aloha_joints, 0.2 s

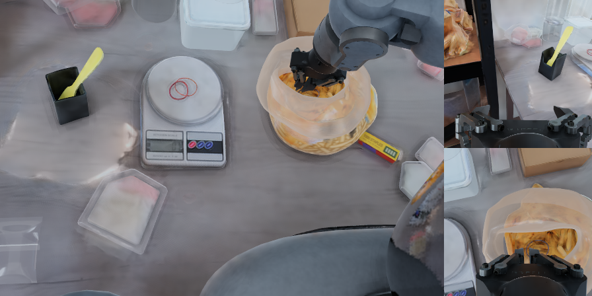R joints -146 -49 106 108 164 -7 78, 458 -141 116, 19 -8 -98, -23 -97 3, 9. L joints 97 -70 -88 -114 -10 29 71, 300 446 108, 75 -32 -58, -38 -93 2, 103. Camera 6 195 853, 40 -22 -89, -8 -98 20
[1.687, -1.218, -1.534, -1.986, -0.167, 0.504, 1.244, 1.00, -2.546, -0.857, 1.844, 1.886, 2.864, -0.131, 1.355, 0.09]

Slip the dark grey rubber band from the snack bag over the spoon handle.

[1.687, -1.218, -1.534, -1.986, -0.167, 0.504, 1.244, 1.00, -2.549, -0.858, 1.842, 1.882, 2.866, -0.135, 1.356, 0.08]
